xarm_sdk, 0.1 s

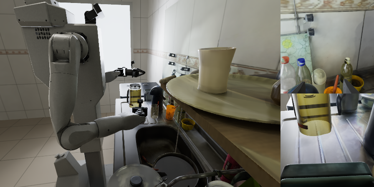R 398 60 266, 13 97 -22, 99 -14 -4, 74. L 448 185 551, 95 -31 1, -31 -95 -1, 43. Camera 260 -955 784, 13 93 -34, 99 -14 0
right.set_servo_cartesian([397.9, 60.3, 265.5, -168.9, -77.1, 71.2])
right.set_gripper_position(700)
left.set_servo_cartesian([447.8, 184.9, 550.8, -46.2, -89.5, -152.0])
left.set_gripper_position(405)

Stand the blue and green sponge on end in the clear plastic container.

right.set_servo_cartesian([396.7, 61.4, 256.7, -170.0, -76.9, 72.4])
right.set_gripper_position(643)
left.set_servo_cartesian([447.9, 185.0, 550.9, -40.6, -89.5, -157.7])
left.set_gripper_position(415)
